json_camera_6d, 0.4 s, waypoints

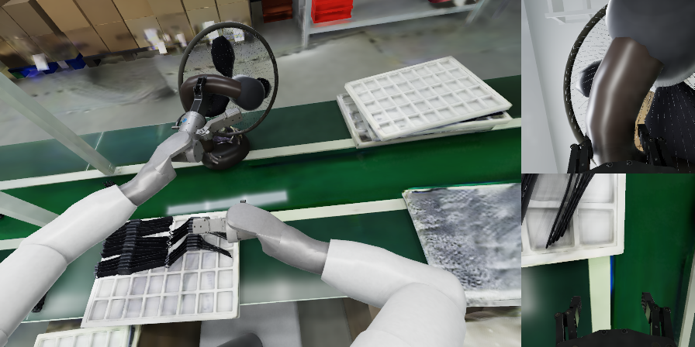R -50 144 712, -7 12 99, -14 -98 11, 72. L -169 -277 700, 13 -86 50, 12 52 85, 54. Camera 761, -13 -53 -84
{"right": {"position": [-0.050, 0.144, 0.712], "rotation": [-0.987, 0.133, -0.087, -0.142, -0.984, 0.110], "gripper": 0.072}, "left": {"position": [-0.169, -0.277, 0.700], "rotation": [0.985, 0.049, -0.165, 0.117, 0.515, 0.849], "gripper": 0.054}}

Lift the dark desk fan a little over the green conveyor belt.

{"right": {"position": [-0.050, 0.144, 0.712], "rotation": [-0.988, 0.131, -0.086, -0.141, -0.984, 0.110], "gripper": 0.072}, "left": {"position": [-0.168, -0.275, 0.703], "rotation": [0.984, 0.042, -0.171, 0.123, 0.531, 0.839], "gripper": 0.072}}
